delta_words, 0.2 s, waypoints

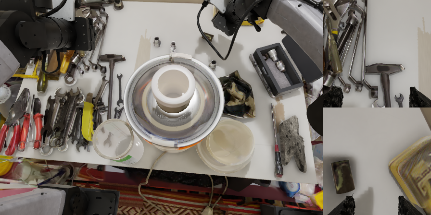R 158 517 459, -17 86 49, 59 -31 75, 37. L -213 413 339, 6 78 62, 100 0 -9, 56. Camera 600, -4 94 33, 100 4 0

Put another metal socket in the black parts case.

R left 15 down 10 near 20 tipnear 5 ccw 7 tipright 1 open 1 L down 2 tipaway 0 open 1
